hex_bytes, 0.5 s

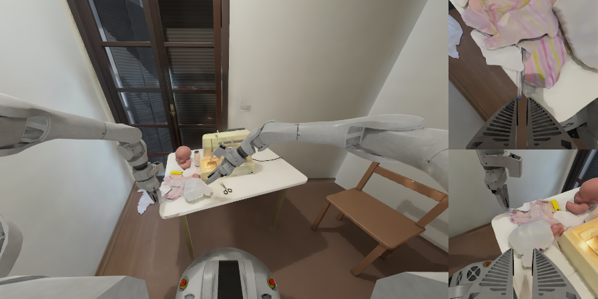R -80 451 522, -66 74 12, 18 0 98, 38. L -368 568 484, 3 100 6, 94 0 -35, 19. Base. Camera 592, 0 46 89, 100 0 0

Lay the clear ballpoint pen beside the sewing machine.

800800800800800800AA58437FF7FF803819800D8B800800800
